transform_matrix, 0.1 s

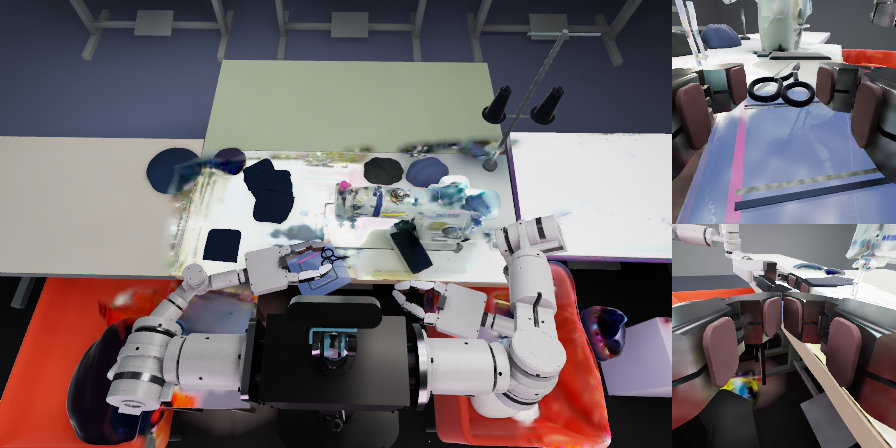R 289 -187 102, 36 92 -17, 93 -36 0, 17. L 433 50 37, 31 -94 -13, -95 -31 0, 73. Camera -129 -10 1393, 46 2 -89, 2 -100 -1
right matrix: 0.062 0.932 0.357 0.289 0.157 -0.362 0.919 -0.187 0.986 -0.001 -0.169 0.102; gripper: 0.017
left matrix: 0.045 -0.950 0.310 0.433 -0.122 -0.313 -0.942 0.050 0.991 0.004 -0.130 0.037; gripper: 0.073

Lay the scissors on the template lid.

left matrix: 0.043 -0.950 0.308 0.428 -0.121 -0.311 -0.943 0.063 0.992 0.004 -0.128 0.037; gripper: 0.072
